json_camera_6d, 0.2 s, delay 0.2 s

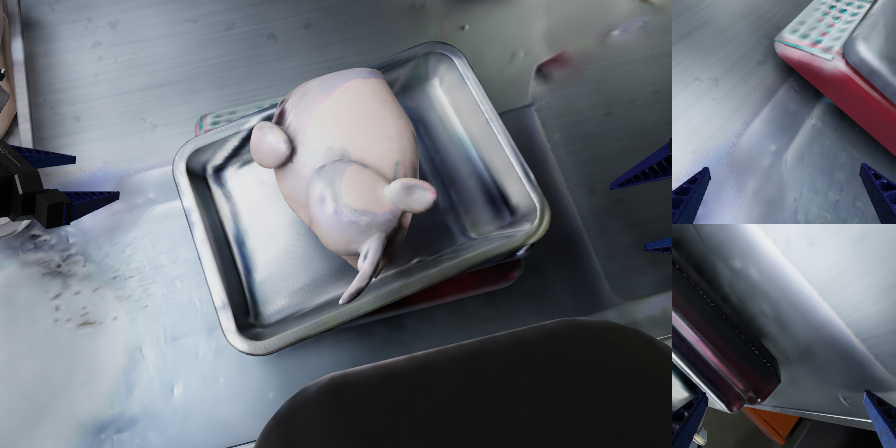R 349 -10 708, -72 20 66, 59 68 43, 102. L -290 -56 717, 66 -16 74, 71 45 -54, 102. Camera 767, 0 -30 -95
{"right": {"position": [0.349, -0.010, 0.708], "rotation": [0.365, -0.700, 0.613, 0.588, 0.684, 0.432], "gripper": 0.102}, "left": {"position": [-0.290, -0.056, 0.717], "rotation": [0.246, -0.879, -0.408, 0.711, 0.450, -0.540], "gripper": 0.102}}

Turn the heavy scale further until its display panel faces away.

{"right": {"position": [0.351, -0.009, 0.709], "rotation": [0.366, -0.699, 0.614, 0.585, 0.686, 0.432], "gripper": 0.103}, "left": {"position": [-0.290, -0.055, 0.719], "rotation": [0.246, -0.879, -0.408, 0.712, 0.449, -0.540], "gripper": 0.103}}
